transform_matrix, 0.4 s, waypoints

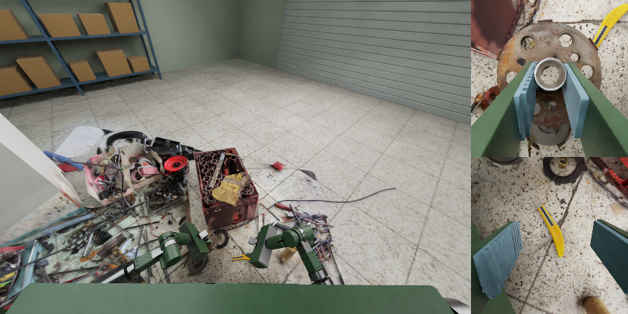R 391 -80 193, 18 38 -91, 91 -42 0, 60. L 432 133 159, 27 -37 -89, -80 -60 1, 21. Base. Camera 139 -1 1007, 73 0 -68, 0 -100 1
right matrix: 0.379 0.909 0.175 0.391 0.824 -0.417 0.383 -0.080 0.421 -0.001 -0.907 0.193; gripper: 0.060
left matrix: 0.537 -0.799 0.269 0.432 -0.708 -0.601 -0.372 0.133 0.459 0.009 -0.889 0.159; gripper: 0.021
base: 0.000 0.000 0.000

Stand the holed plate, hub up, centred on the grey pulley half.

right matrix: 0.380 0.908 0.175 0.392 0.823 -0.418 0.384 -0.080 0.422 -0.002 -0.907 0.193
left matrix: 0.483 -0.840 0.246 0.388 -0.744 -0.542 -0.391 0.186 0.461 0.006 -0.887 0.084; gripper: 0.000
